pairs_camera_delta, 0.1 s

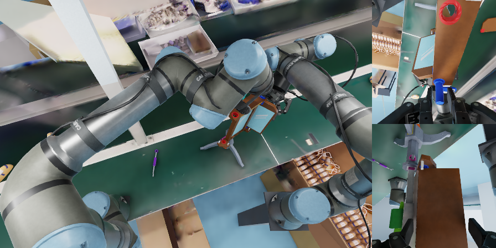R 294 -34 808, -49 87 3, 84 48 -26, 88. L 250 -105 666, 44 7 90, -64 -68 36, 28. Camera 1008, -2 -46 -89

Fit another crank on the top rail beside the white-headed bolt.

R: position x=+2 y=-4 z=+0 rotation rx=+0.0 ry=+0.0 rz=-0.1 | L: position x=-2 y=+0 z=-6 grip=-1
